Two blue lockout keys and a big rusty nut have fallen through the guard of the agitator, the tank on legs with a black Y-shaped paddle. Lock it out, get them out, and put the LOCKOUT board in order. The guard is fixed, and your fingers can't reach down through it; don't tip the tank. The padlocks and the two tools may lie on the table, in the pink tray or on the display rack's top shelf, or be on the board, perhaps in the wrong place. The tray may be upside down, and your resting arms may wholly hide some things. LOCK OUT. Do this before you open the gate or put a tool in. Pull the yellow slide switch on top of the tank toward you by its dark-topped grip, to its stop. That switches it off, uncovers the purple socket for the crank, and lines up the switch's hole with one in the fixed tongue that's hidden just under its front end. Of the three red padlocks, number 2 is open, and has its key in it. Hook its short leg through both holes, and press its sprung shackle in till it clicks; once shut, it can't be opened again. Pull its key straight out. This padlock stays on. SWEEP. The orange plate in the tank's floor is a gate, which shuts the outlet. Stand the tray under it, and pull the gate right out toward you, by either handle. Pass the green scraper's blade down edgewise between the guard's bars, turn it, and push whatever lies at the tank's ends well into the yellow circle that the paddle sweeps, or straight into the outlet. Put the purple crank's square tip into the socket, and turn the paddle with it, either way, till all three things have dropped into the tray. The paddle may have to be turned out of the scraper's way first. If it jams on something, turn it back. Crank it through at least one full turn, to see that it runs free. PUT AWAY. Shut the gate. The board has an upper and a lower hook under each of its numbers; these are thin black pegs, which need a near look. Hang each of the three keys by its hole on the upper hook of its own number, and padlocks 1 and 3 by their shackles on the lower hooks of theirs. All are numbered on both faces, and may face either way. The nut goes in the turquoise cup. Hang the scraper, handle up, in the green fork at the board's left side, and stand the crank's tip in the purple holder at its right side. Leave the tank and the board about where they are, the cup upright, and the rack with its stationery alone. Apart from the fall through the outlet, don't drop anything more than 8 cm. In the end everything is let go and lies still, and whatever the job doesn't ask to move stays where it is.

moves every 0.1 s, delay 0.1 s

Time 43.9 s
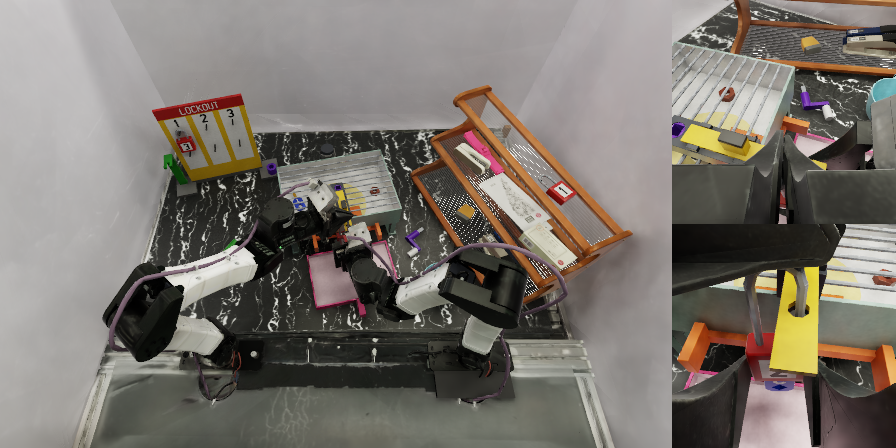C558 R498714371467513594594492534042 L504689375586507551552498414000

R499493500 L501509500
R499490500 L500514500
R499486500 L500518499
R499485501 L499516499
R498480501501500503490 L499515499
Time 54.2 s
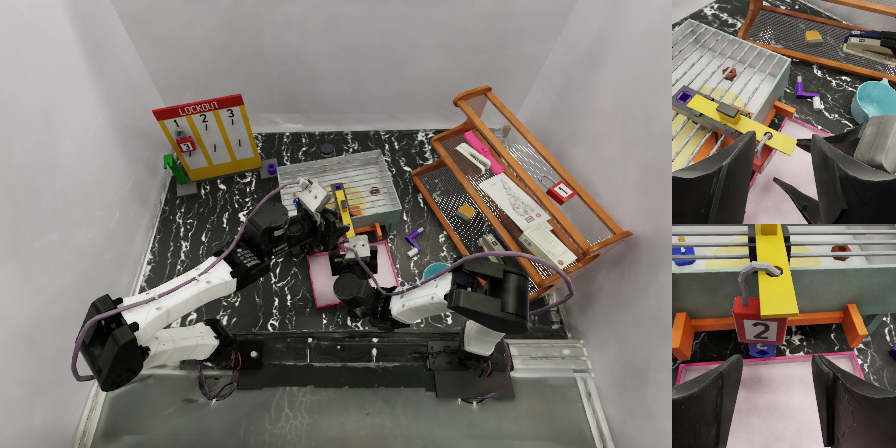C558 R505711363490514599599492511058 L498682365575518563566488425045

R550496496495502497500 L499516497489480502500
R550493501494501497500 L497518494490479502500
R548493504493500496500 L496520494491477502500
R543495504493499495500 L494519495492478502500
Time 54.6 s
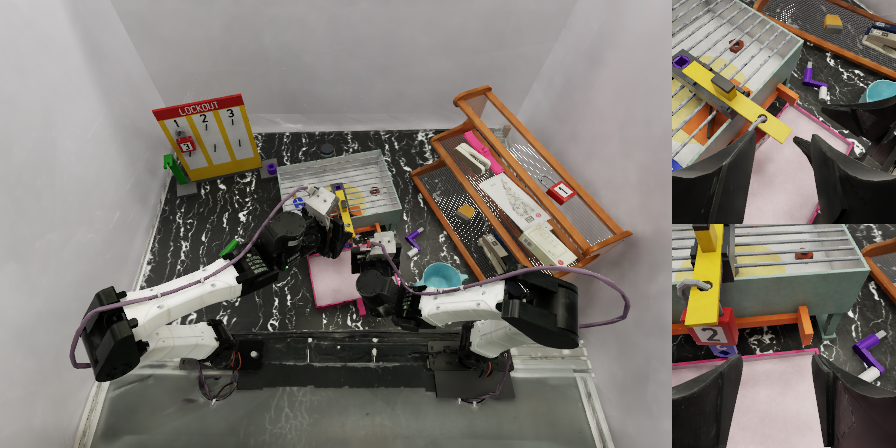C558 R519706363492516598599495509058 L499688362563527572577484438045

R541494505492498494500 L493521495494478501500
R538493506492497493500 L492521496495477501500
R539492508491496491500 L492522494497477501500
R536486510491496492500 L492527494498477502500
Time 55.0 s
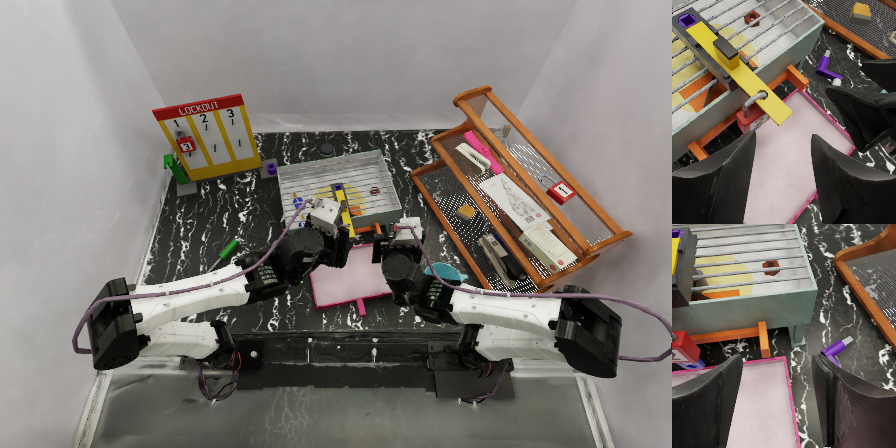C558 R531700367494521598600496507058 L499694358550532581587484453045

R532480511491494492500 L490530496499477502500
R527475512492494493500 L489531497500477502500
R519482507493493494500 L488526498501481502500
R517483507493493494500 L488528499503481503500
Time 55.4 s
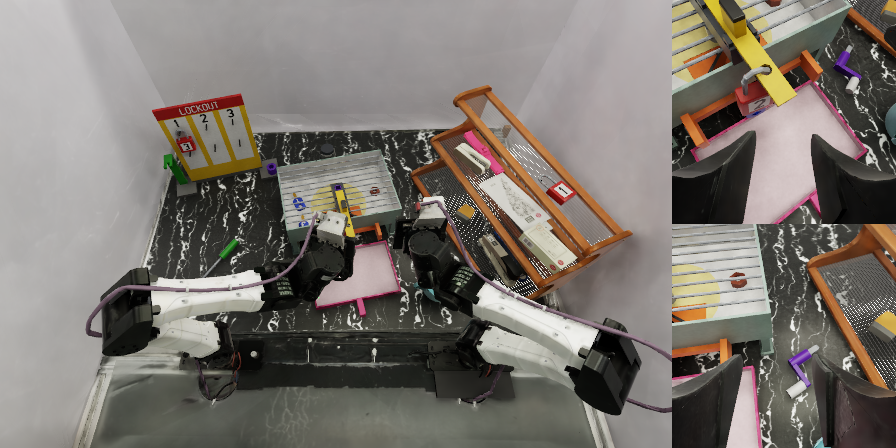C558 R542692372495527596600494506058 L499701355535534587594485468045

R517480508493493494500 L488529500504481503500
R522472512493494495500 L490535500505480504500
R517474509495495497500 L491529501505483502500
R516475507495493497500 L493525504507483501500
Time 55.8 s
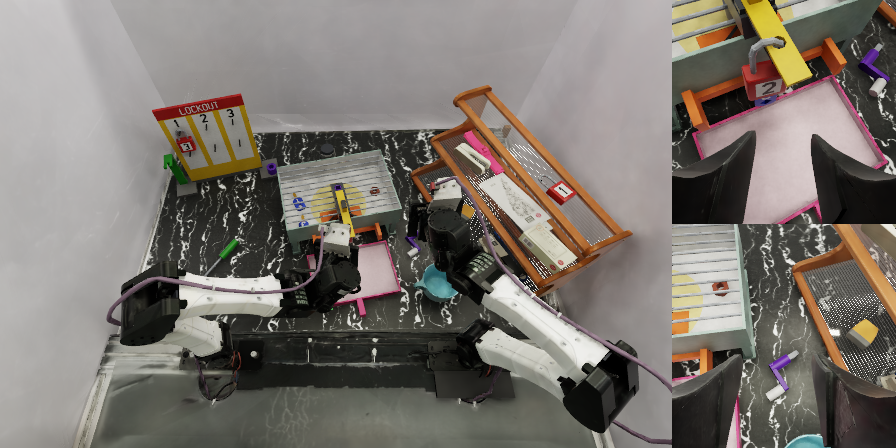C558 R550684376496532595599493507058 L498710354520534592598491482045

R516479507494493496500 L495521508510483499500
R520474510493493496500 L498523510512482499500
R517475509495494497500 L499517508511486499500
R515475507495493497500 L502511511512487497500
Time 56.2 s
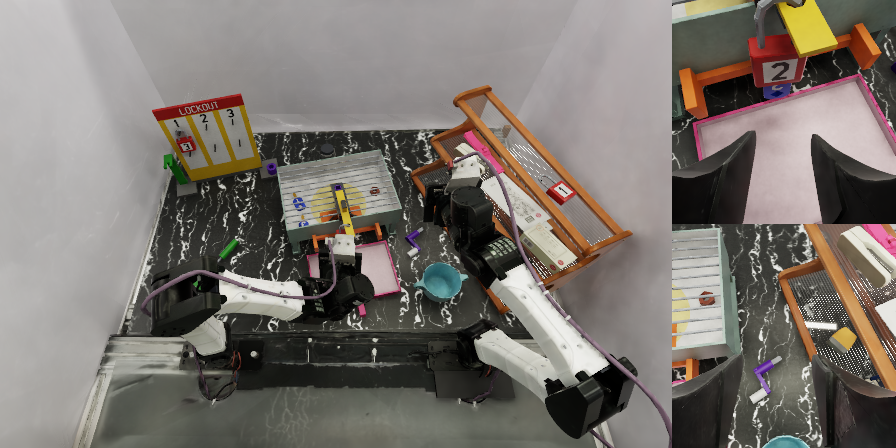C558 R558676380496537593599492508058 L498720356507528596600497494045

R516477505494492497500 L506505514513487495500
R522472507494493497500 L509507517514487495500
R519475505496494498500 L507506514512489497500
R518477502496493498500 L501500509509492497500
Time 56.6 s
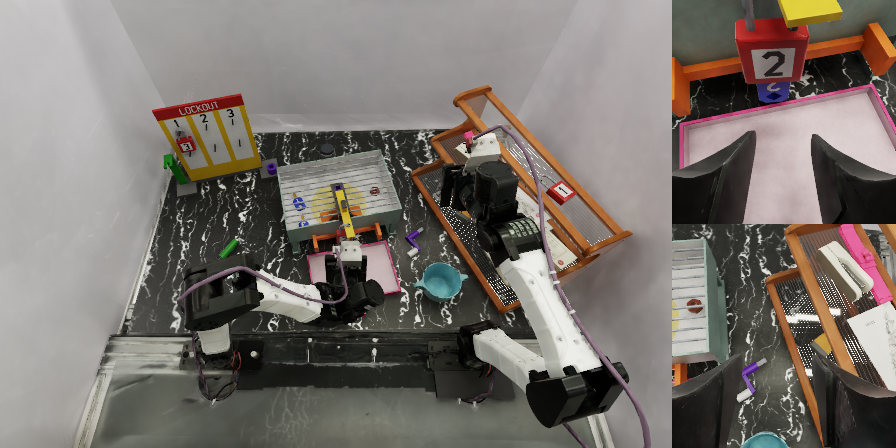C558 R566668383496541591599491508058 L501725360499520598600496502045

R519479500495492498500 L498492505507494497500
R525474501494493498500 L498489503505495497500
R522478501496494498500 L497492503504496499500
R521482496496493498500 L496494502503496500500
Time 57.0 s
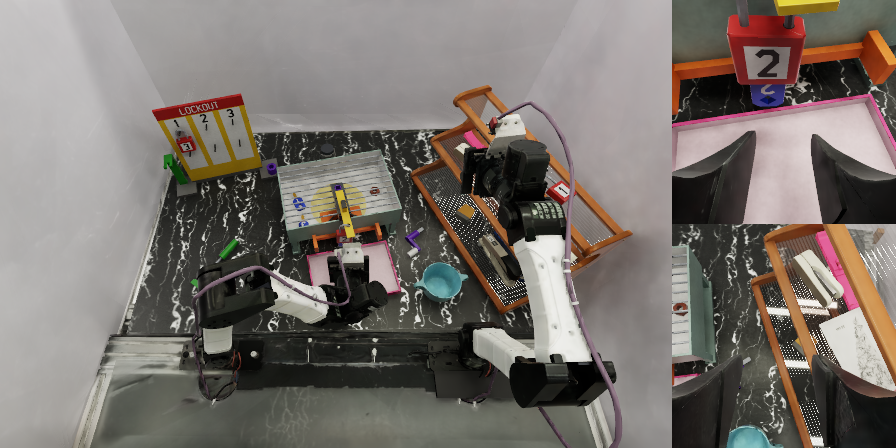C558 R575660385496546589599491509058 L502724361497516599600492504045

R523486491495492498500 L494496502503497501500
R530483490494492498500 L495497501502497501500
R525484493497494498500 L496498501
R521490489496492498500 L497500500
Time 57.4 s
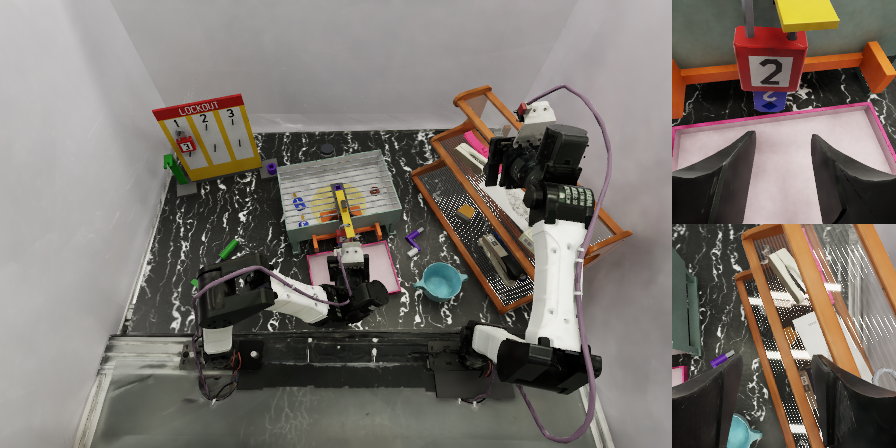C558 R587655383497550587599491509058 L501723361495514599599492507045

R521496484496491498500
R529494482495491499500
R524494485498493499500
R519497484498491499500
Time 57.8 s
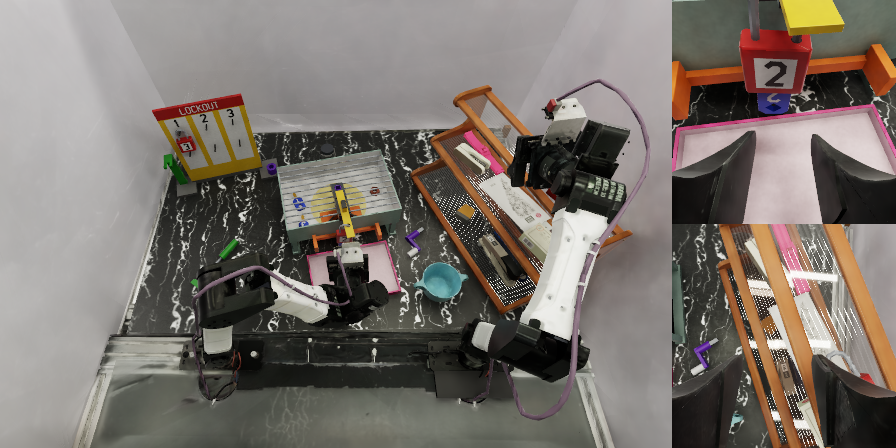C558 R598654379497554584599491509058 L501723361494514599599493507045

R518502481498490499500
R523501478498491499500
R522500482499493499500
R514501484499491499500
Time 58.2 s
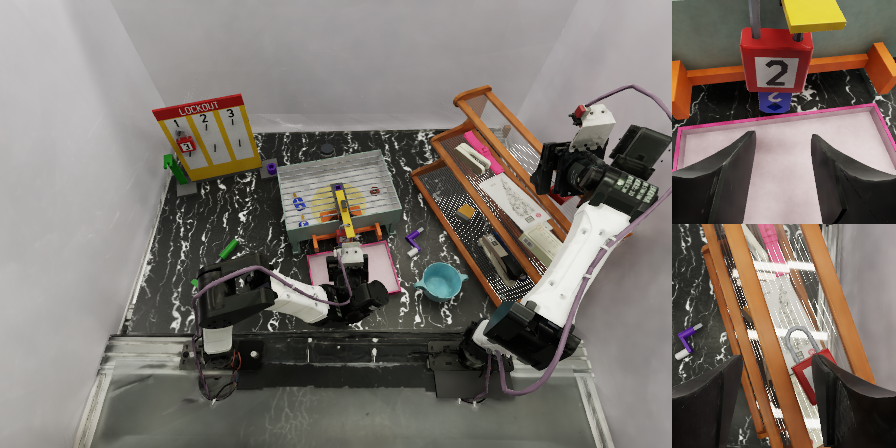C558 R608656373496557582599492510058 L501723361494514599600493507045

R507501486500490499500
R506500487501491499500
R507500488501493499500
R503499491501493500500
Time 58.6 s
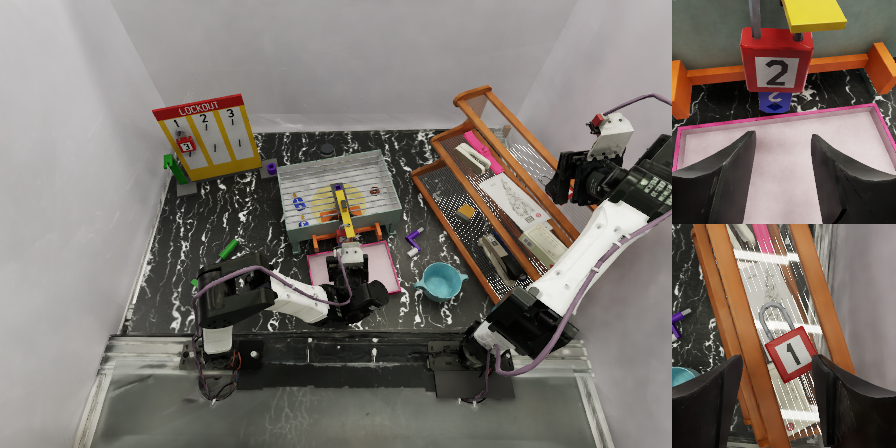C558 R613657369494559580599492514058 L501723361494514599600493507045

R501498493502494500500
R500498494502494500500
R499498494502495500500
R500498495502495500500
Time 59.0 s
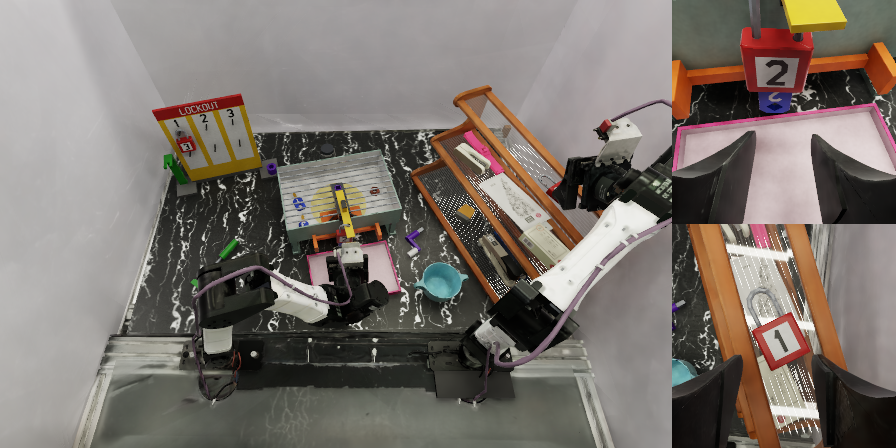C558 R616658367493560579598491515058 L501723361494514599600493507045

R501497495502495500500
R499496497502495500500
R496495498503495501500
R493495500503495501500
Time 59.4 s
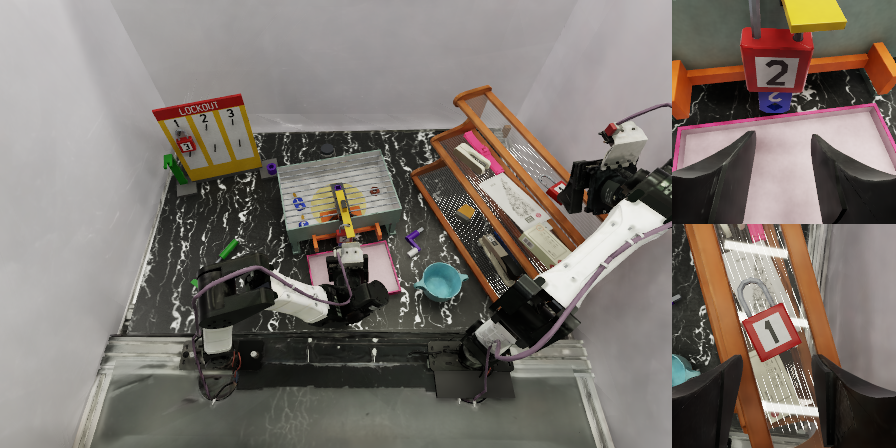C558 R618659366493561579598491516058 L501723361494514599600493507045

R493495500503496501500
R493495500503496501500
R494495500503497501500
R494495500503497501500
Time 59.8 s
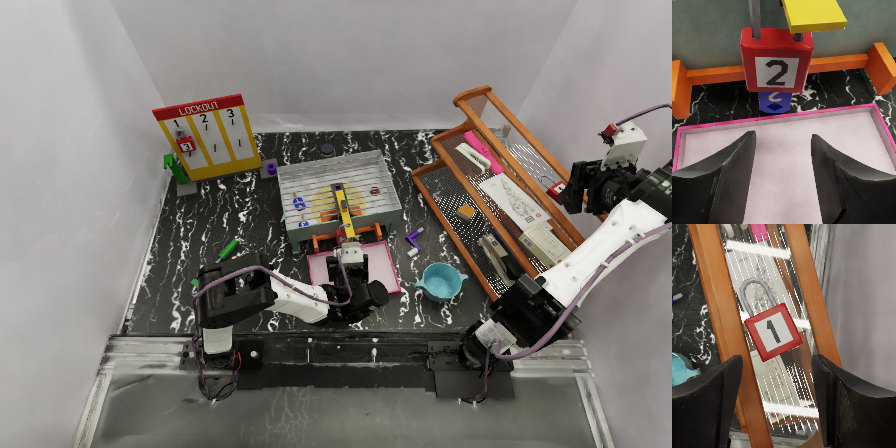C558 R617659365491560579598491518058 L501723361494514599600493507045

R496496500
R497497500
R498498500
hold
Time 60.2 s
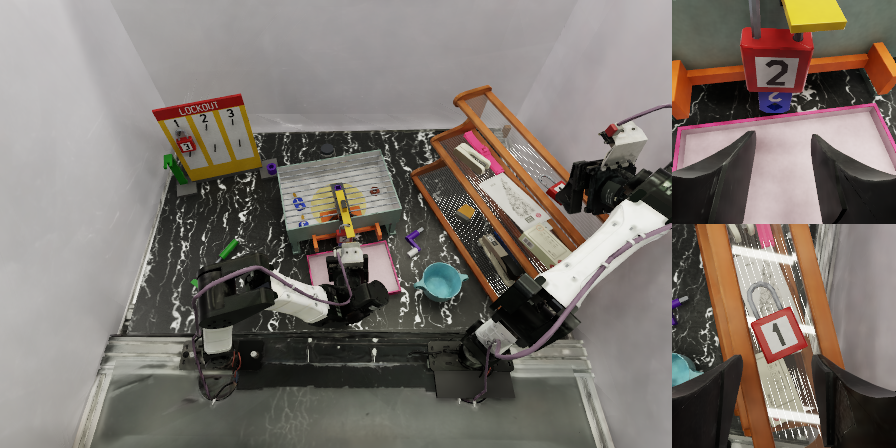C558 R616658366489559580598492520058 L501723361494514599600493507045

hold
hold
L498501506502500503500
L496502511503500506500
L494503516504500508500
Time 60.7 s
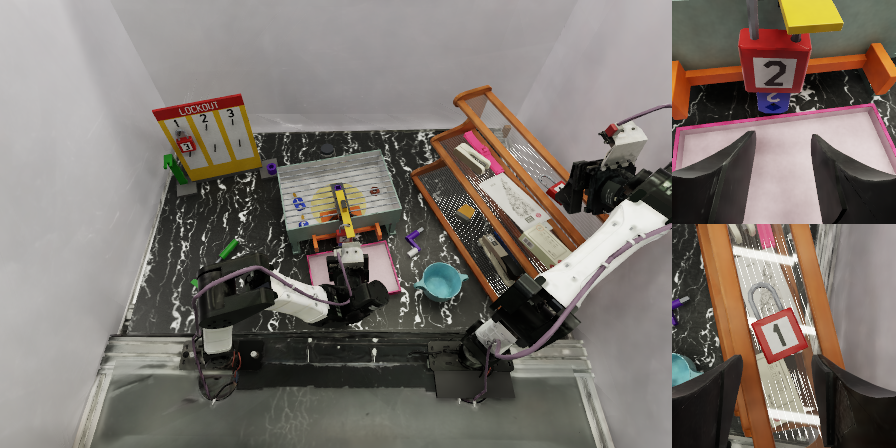C558 R616658366489559580598492520058 L502722362495513599600493506045

L490507517503499509500
L490507513502499508500
L493505511501500506500
L494505509500501504500
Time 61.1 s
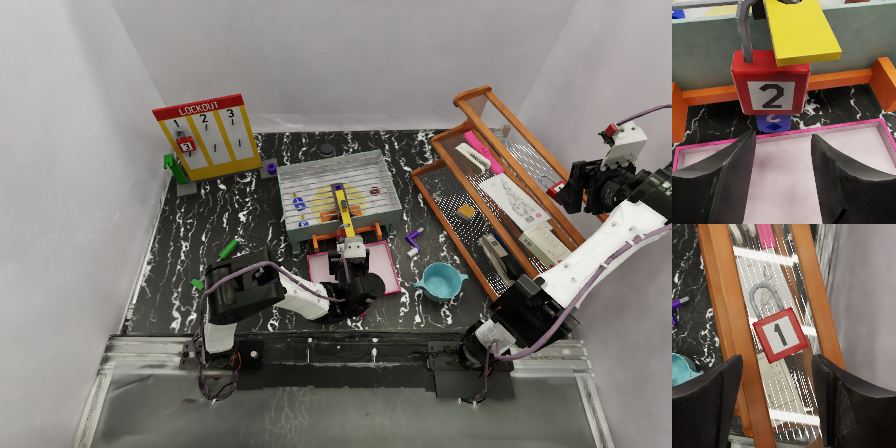C558 R616657366489558580598491520058 L501722366492510599600497508045

L494507509500501504500
L493509509499501504500
L493510508499501504500
L493510508499501504500
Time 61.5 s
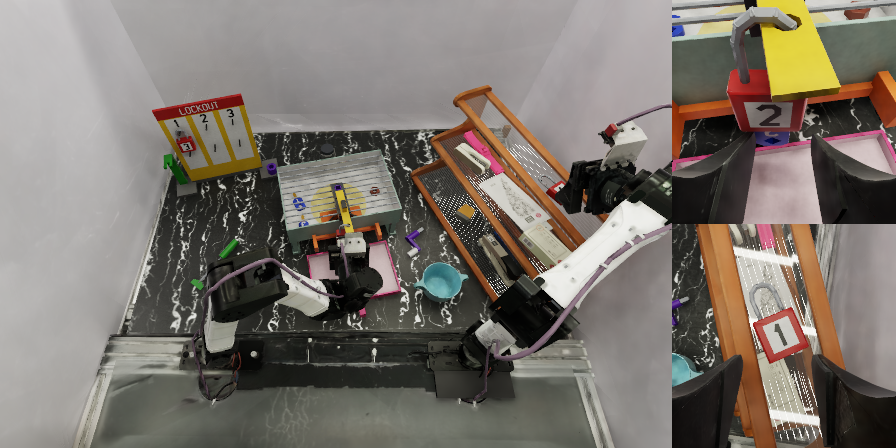C558 R616657366489558580598491520058 L500722370492509599600497508045

L494510506499501504500
L495510503499501504500
L495509500499501504500
L495508499499501503500
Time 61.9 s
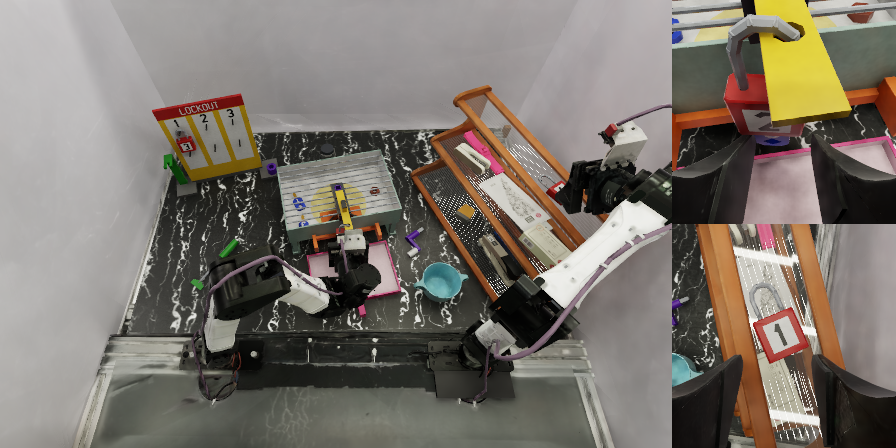C558 R616657366489558580598491520058 L500722371492509599600498508045

L495508499499501503500
L495508499499501503500
L495507499
L496505500
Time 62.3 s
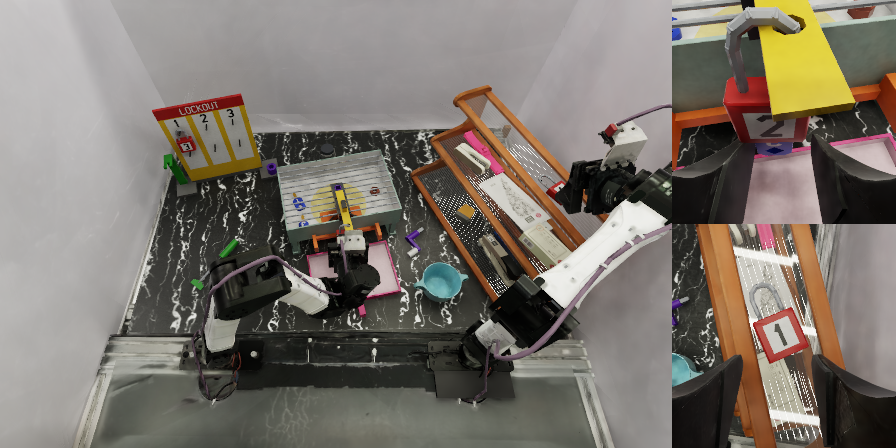C558 R616657366489558580598491520058 L499723371493509599600500507045

L497503501
L499501501
hold
hold
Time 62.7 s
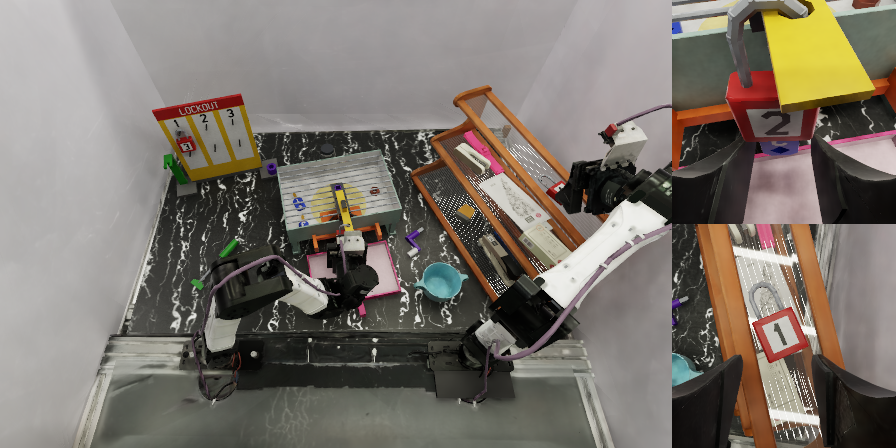C558 R616657365489558580598491520058 L499724371493510599600501507045

L500500499500500500460
L500500500500500500460
L500500500500500500465
L501499500500500500473
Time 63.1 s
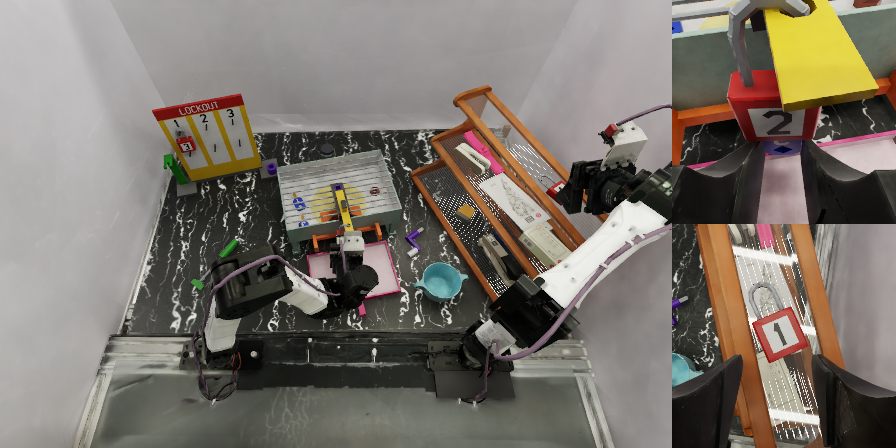C558 R616657365489559580598491520058 L499724371493510599600501507028

L501499500500500500473
L501499500500500500473
L501499500
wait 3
L501505500
L501510500
L501510500
L501513499
L501513499
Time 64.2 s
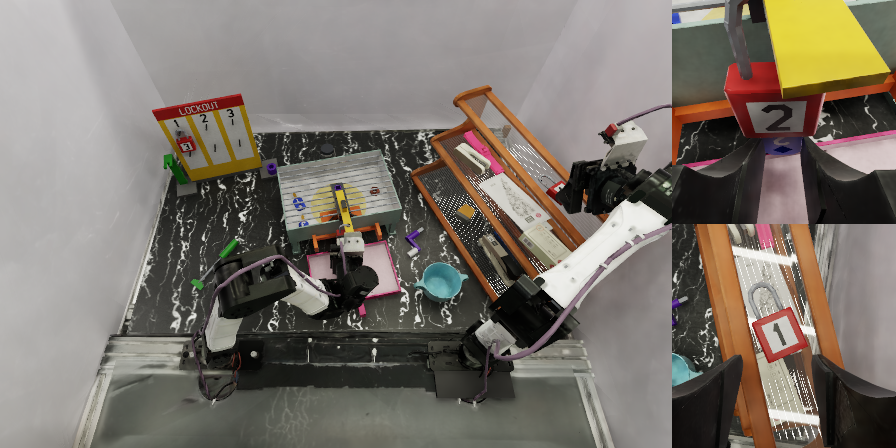C558 R616657365489558580598491519058 L498727371492510599600503508027

L501510500
L501509500
L501510500
L501510499
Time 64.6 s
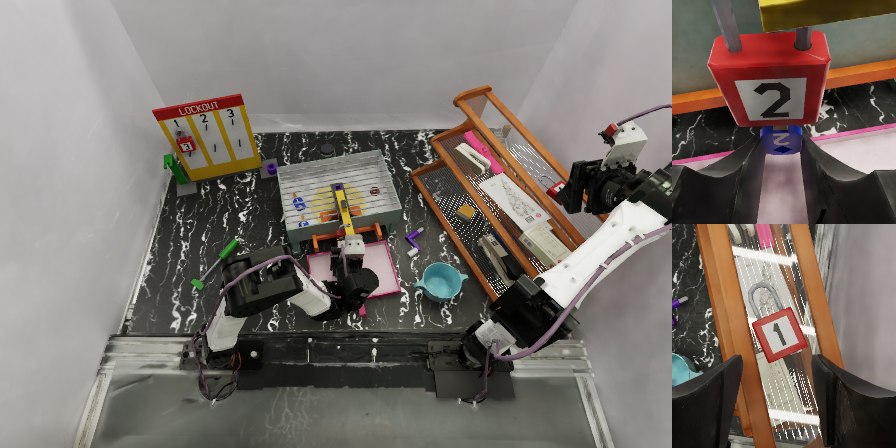C558 R616657365489558580598491519058 L499730371492510599600503508027

L500509499
L500505499
L500502499
hold
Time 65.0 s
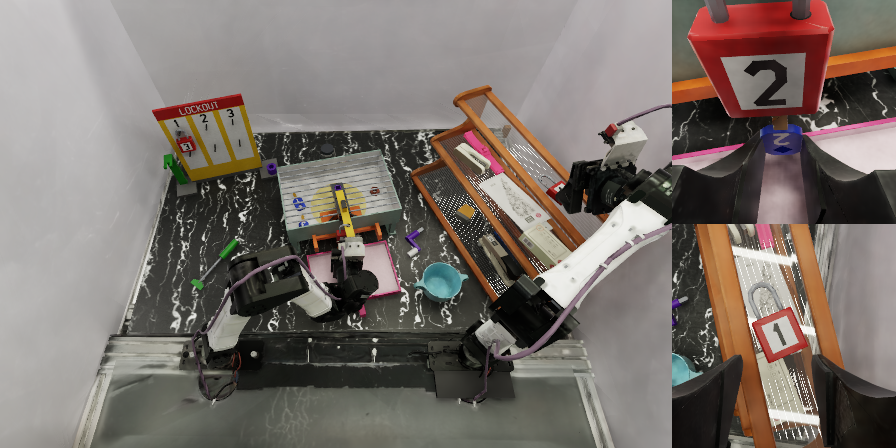C558 R616657365489558580598491519058 L499732371492510599600503507027

hold
R497505502497494499505
R493509504495488499505
R493511507494485499505
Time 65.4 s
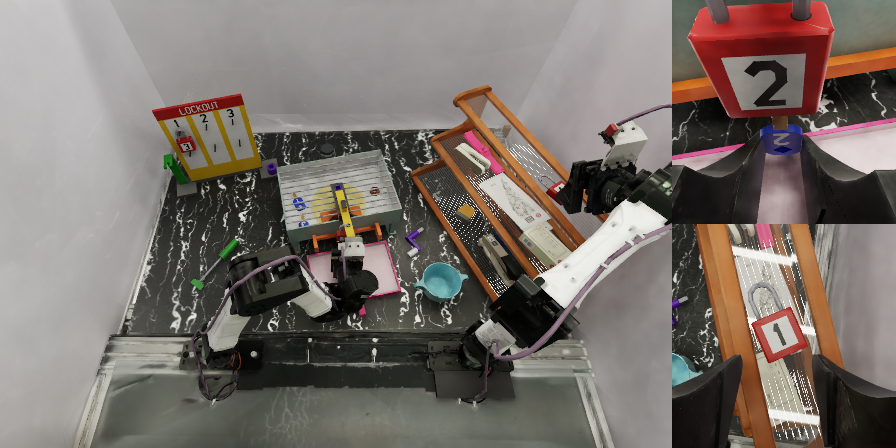C558 R616658366488559580597491521062 L499732371492510599600502507027

R492510510494483498500
R492507510496484498500
R492504509497486498500
R493502506498489498500
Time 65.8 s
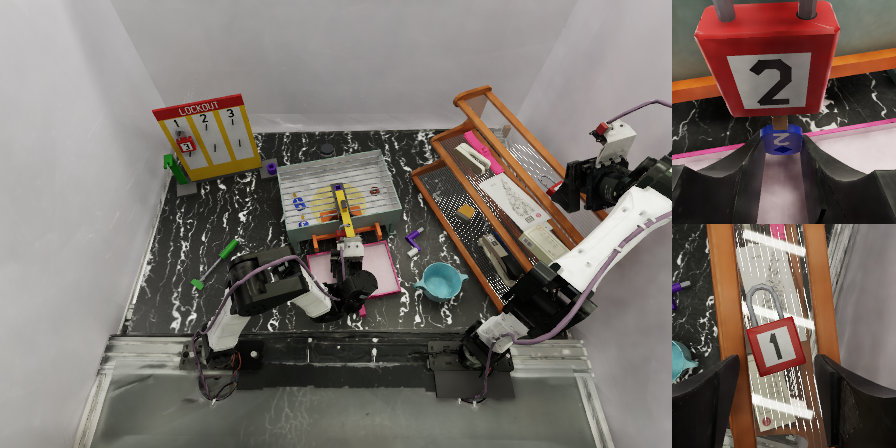C558 R617662369479564574594492534062 L499732371493510599600501507027

R493502505499491499500
R494503504500492499500
R494502503500494499500
R494503503499494500500
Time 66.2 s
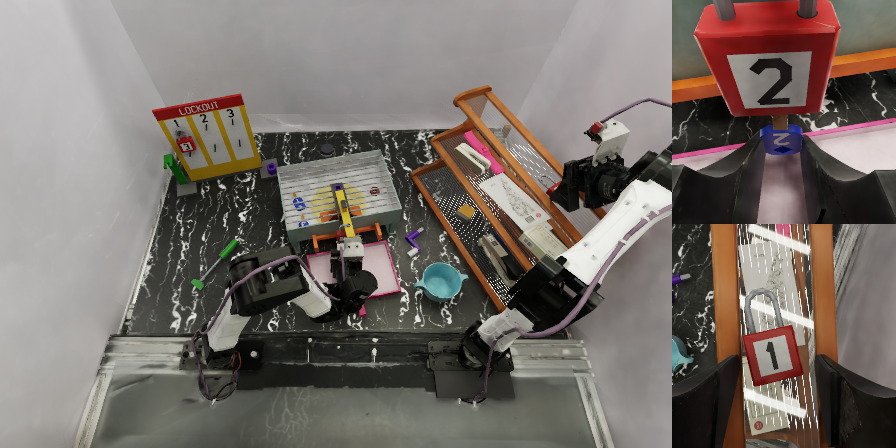C558 R617664370476565572592491538062 L499732371493510599600501507027

R493506504499494502500
R494506503499495502500
R494504502499496502500
R494504501499496502500
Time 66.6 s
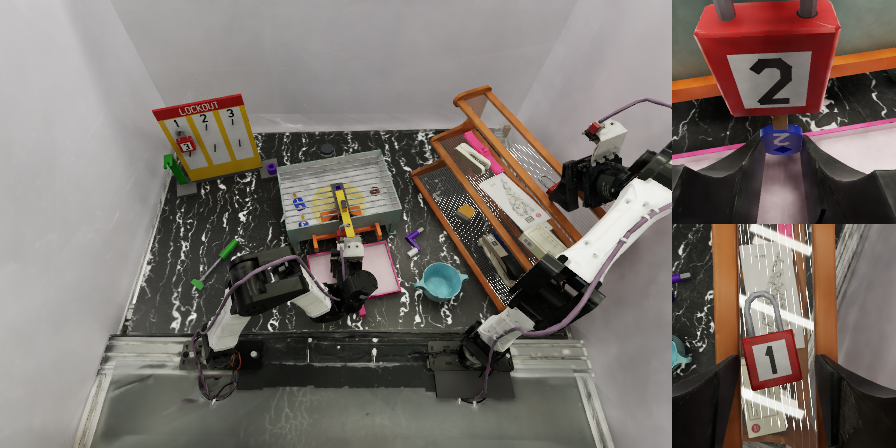C558 R617664371475565572591492539062 L499732371493510599600501507027

R494504501499496502500
R494504501499496502500
R494504501499496502500
R494504501499496502500
R495504500498497502500
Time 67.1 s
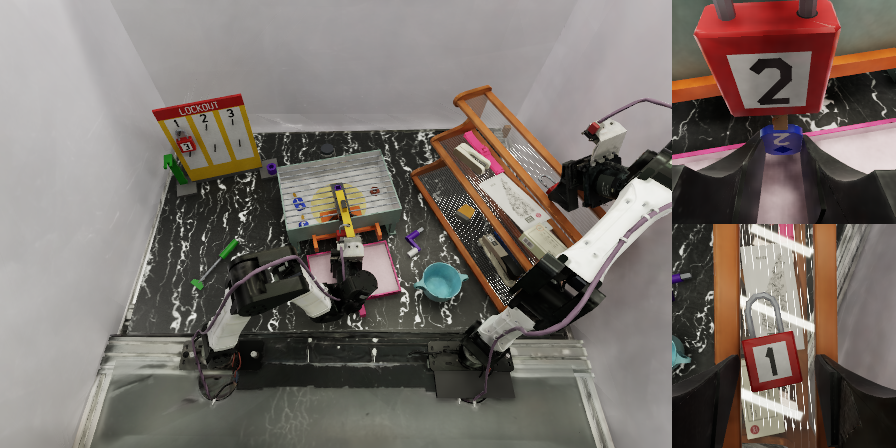C558 R616664371473564572591491541062 L499732371493510599600501507027

R496504499498498501500
R497504498497499501500
R498504497497500501500
R499504497497500501500
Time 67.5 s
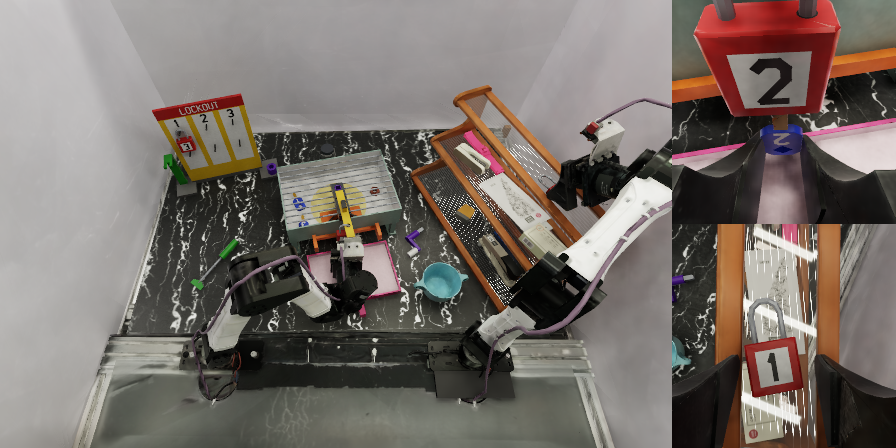C558 R616664372472564572590491543062 L499732371493510599600501507027

R500504497
R500503497
R500503497
R500503497
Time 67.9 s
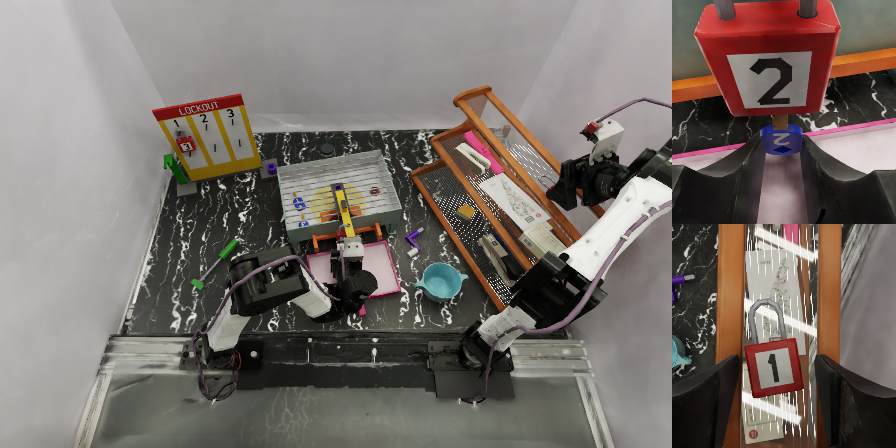C558 R616664372471564572590491543063 L499732371493510599600501507027

R500503497
R500503497
R501504497497501501488
R502504497496501503488
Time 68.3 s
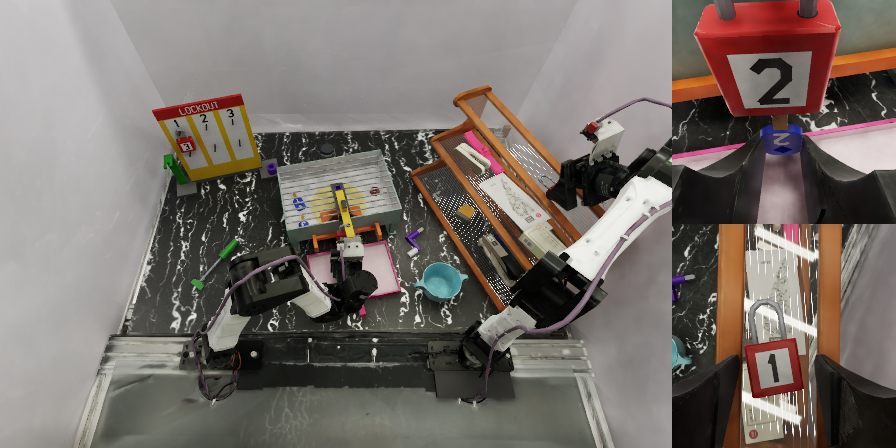C558 R615664372471564571590492543060 L499732371493510599600501507027

R502504497497501503491
R505503498497502501500
R505503498
R505503498
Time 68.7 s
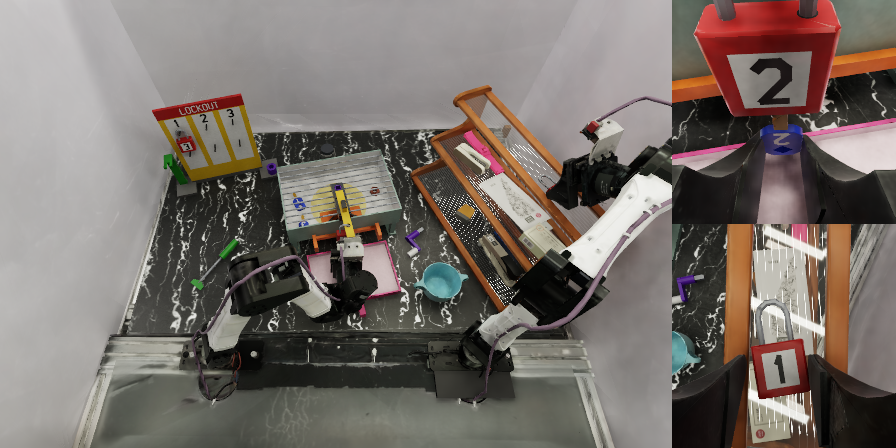C558 R614664372469564570590496544051 L499732371493510599600501507027

R505503498
R506503498
R505503498
R505503498
R505503498
R505503498
R504502498499502499460
R502502498499502499460
R503501498499502499460
R503501498499502499460
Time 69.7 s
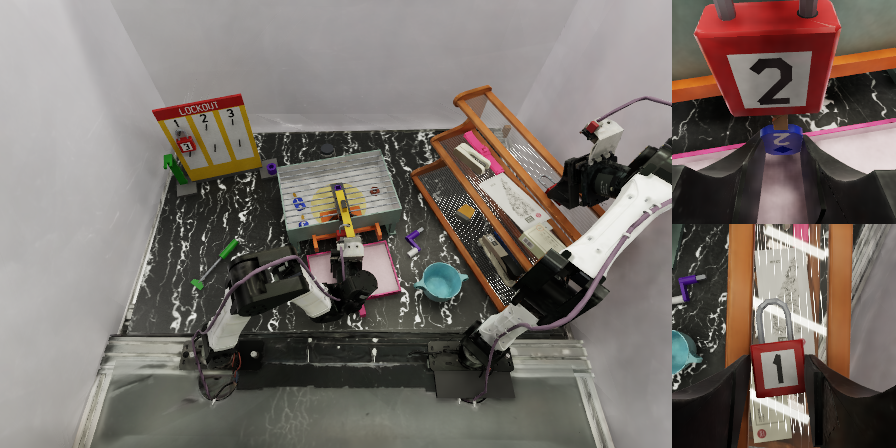C558 R614664371468564570590497544044 L499732371493510599600501507027

R503501498499502498460
R503501498
R503501498
R503501498
R503501498
R503501498
R503501499
R503501499
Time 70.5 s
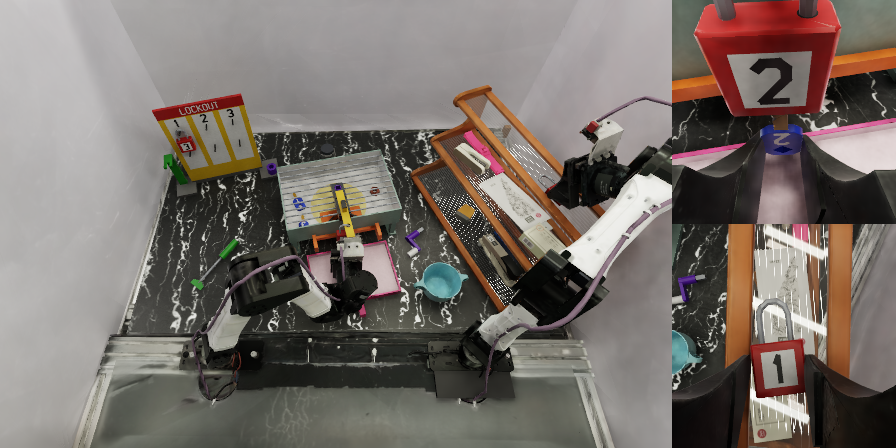C558 R614664371469564570590496544044 L499732371493510599600501507027

R502501499
R502501499
R502501499
R502501499
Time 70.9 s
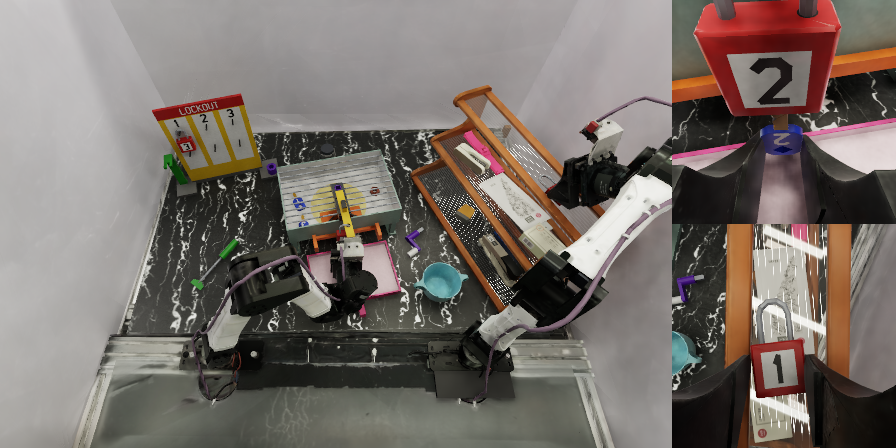C558 R614664371469565570590496543044 L499732371493510599600501507027

hold
R501495499
R501489499
R497483499500506500490
R493479499500511501490
R489479502503509503490
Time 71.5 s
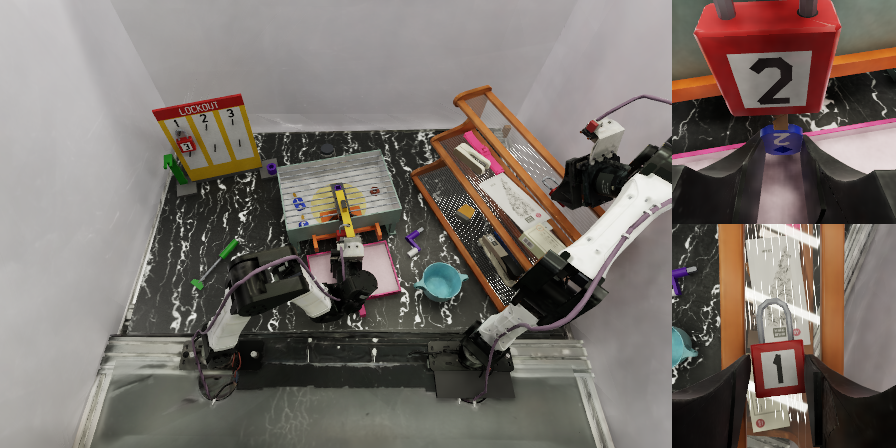C558 R616664370475569568592496539044 L499732371493510599600501507027

R489479502505506502490
R491480504507503501490
R493482505507500501490
R493484507508499501490
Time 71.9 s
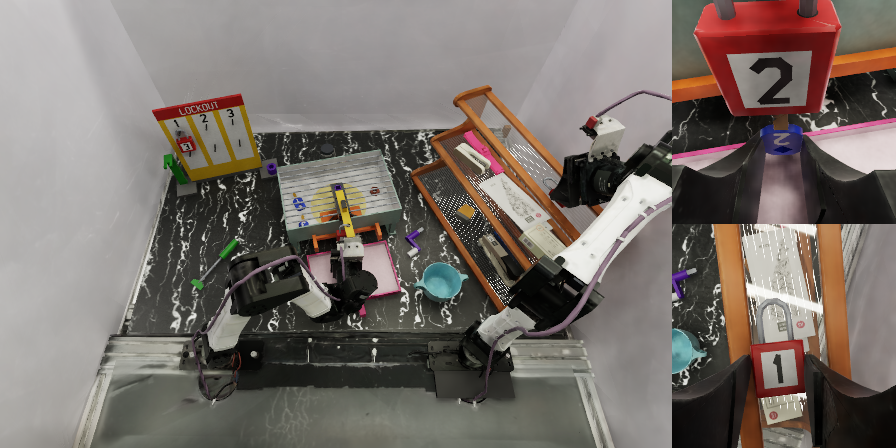C558 R615663369480571567595497532044 L499732371493510599600501507027

R492484507508498501490
R492484507508497501490
R491485506507497501490
R492488505506497502490
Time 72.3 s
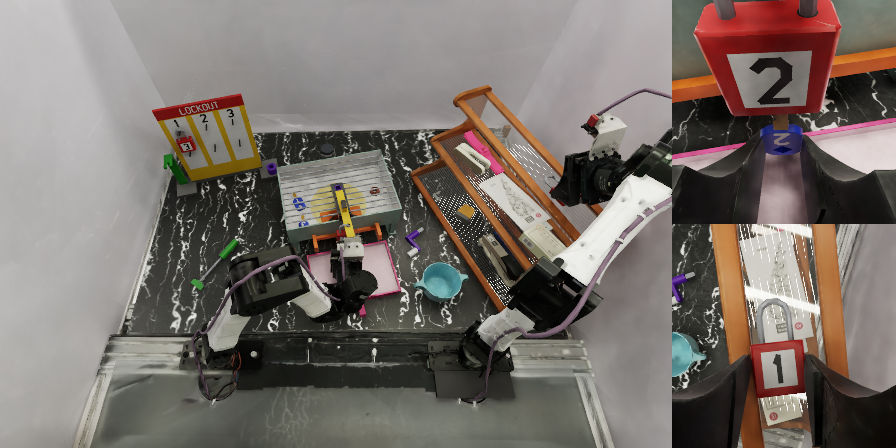C558 R614662370480569569595496532044 L499732371493510599600501507027

R495491504505498501490
R497494502503498501490
R499497501
hold
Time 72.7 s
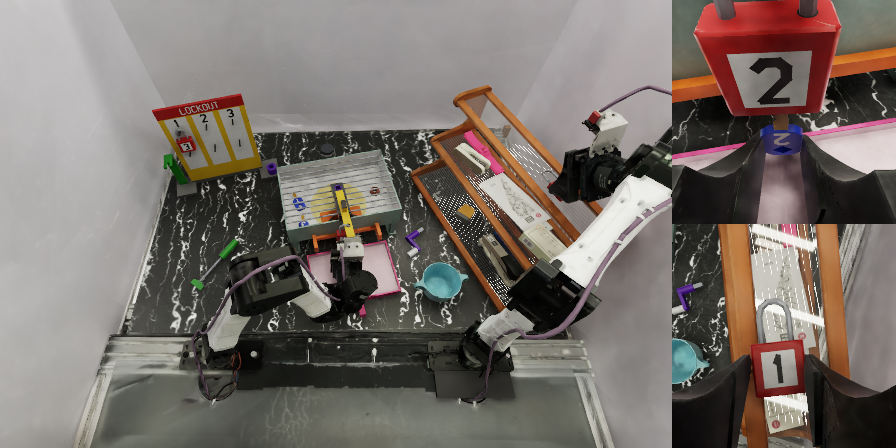C558 R613659371477565572594496533044 L499732371493510599600501507027

R501502499
R502504499
R502504499
R502504499
R502504498
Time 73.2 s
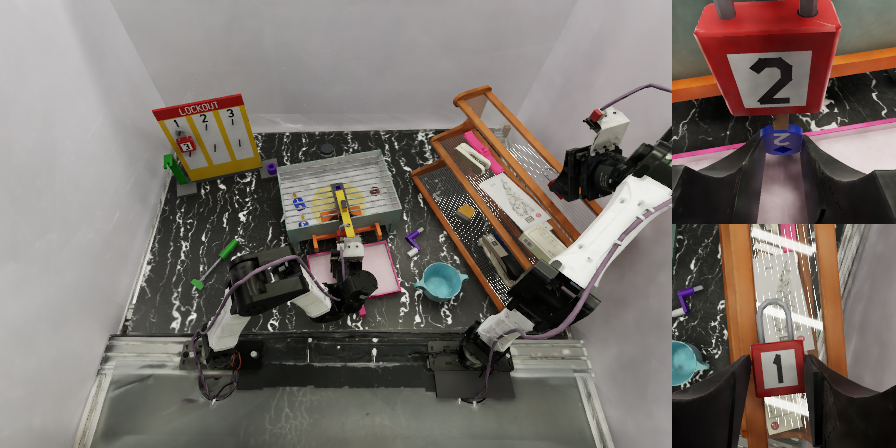C558 R613658371477565573594495534044 L499732371493510599600501507027

R501505499
R501504499
R501504500
R502503500
